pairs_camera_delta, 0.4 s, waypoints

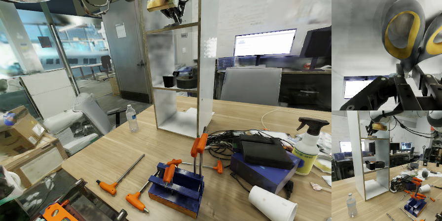R 67 -476 720, 43 30 85, -85 -18 49, 21. Camera 534, -9 -90 -43

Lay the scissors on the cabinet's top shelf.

position x=+12 y=+7 z=+12 rotation rx=-1.1 ry=+0.8 rz=-1.4 grip=-21
